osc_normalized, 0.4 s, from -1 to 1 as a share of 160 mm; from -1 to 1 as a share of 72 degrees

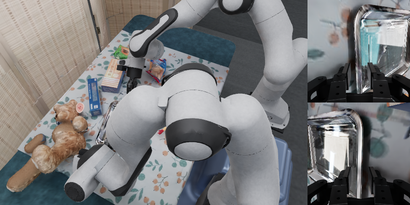R 581 38 41, -20 69 -70, 20 -67 -72, 25. L 499 316 43, 19 -69 -69, 19 -67 72, 25. Camera 154 593 981, 27 -51 -81, -88 -48 1

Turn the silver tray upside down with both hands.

[-0.014, 0.049, -0.029, 0.000, 0.000, 0.000, 0.47, 0.011, -0.055, -0.025, 0.000, 0.000, 0.000, 0.46]
